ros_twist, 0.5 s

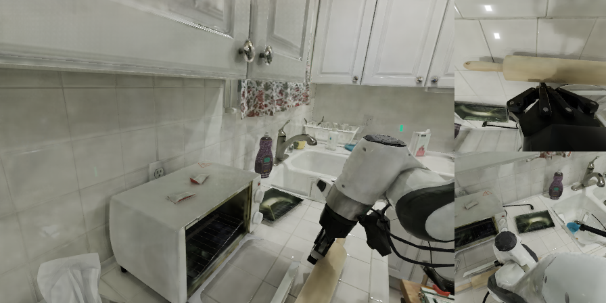R 426 -39 42, 27 -7 -96, 24 97 0, 0. Camera 484 503 471, 31 -90 -29, -94 -34 4

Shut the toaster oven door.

twist: {linear: {x: 0.001, y: 0.000, z: -0.008}, angular: {x: 0.00, y: 0.00, z: 0.00}}
gripper: {position: 0.000}
